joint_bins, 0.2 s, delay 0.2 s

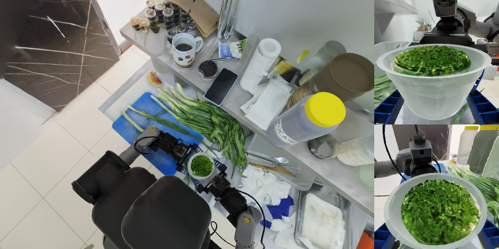R joints 7 -36 7 -133 86 -61 28, 241 -10 136, 17 95 -26, 98 -17 1, 102. L joints 6 17 -3 -116 -82 -78 -9, 241 -9 115, 6 -100 -7, -100 -6 0, 90. Camera 139 -13 1014, 24 19 -95, 63 -78 0

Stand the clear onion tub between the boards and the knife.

128 129 128 129 127 128 126 153 128 128 128 128 128 128 128 124
